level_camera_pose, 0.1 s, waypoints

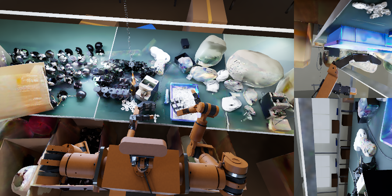R 326 1042 668, -5 -44 89, 83 -51 -21, 114, tips -129 -30 147, -226 -162 110, -204 -195 105, -175 -220 94. L 65 1139 533, 94 -15 -30, 30 77 56, 111, tips -132 43 140, -203 167 113, -179 197 109, -150 222 99. Camera 1269, 2 86 52, 100 -2 0
R582761417495456589583449479114t500500500i500500500m500500500r500500500 L516785383594485470530577556111t500500500i500500500m500500500r500500500

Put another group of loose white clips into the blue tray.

R583761417498456590583450477114m501500500 L517784383594485470530577556111t499501499m500500499
